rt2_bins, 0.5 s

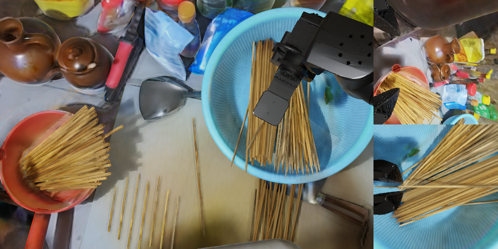R 536 -133 116, 23 -8 -97, 38 93 1, 14. L 265 451 210, 74 -29 -60, -36 -93 1, 92. Camera 152 30 1093, 24 3 -97, 12 -99 0

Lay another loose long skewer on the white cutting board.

0 128 128 128 128 127 127 255 128 128 128 128 128 128 0
